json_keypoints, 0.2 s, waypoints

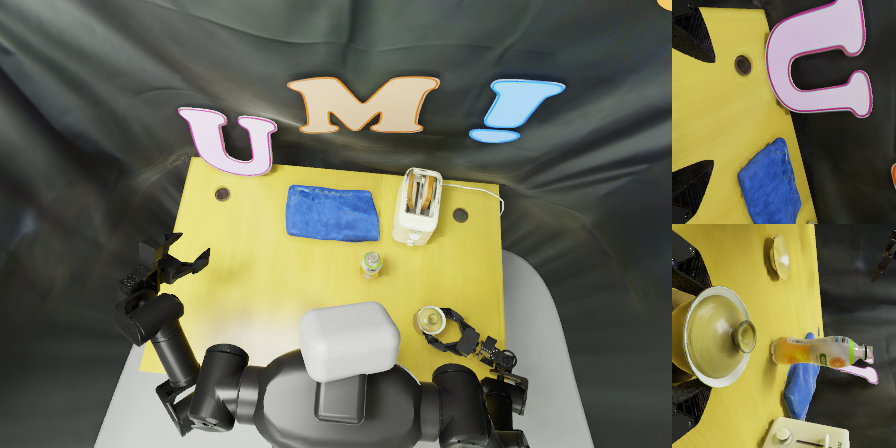R 235 -284 35, 48 84 -25, 87 -50 0, 76. L 381 442 250, 76 -32 -56, -39 -92 -1, 92. Camera 60 15 1384, 34 2 -94, 8 -100 1
{"right": {"points": [177.5, -385.1, 66.0, 193.3, -260.5, 35.5, 276.8, -308.3, 35.3]}, "left": {"points": [289.1, 480.0, 317.5, 358.5, 390.1, 249.2, 402.6, 493.5, 250.4]}}

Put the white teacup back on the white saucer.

{"right": {"points": [177.3, -384.6, 73.0, 196.9, -262.1, 42.4, 272.8, -305.5, 42.1]}}
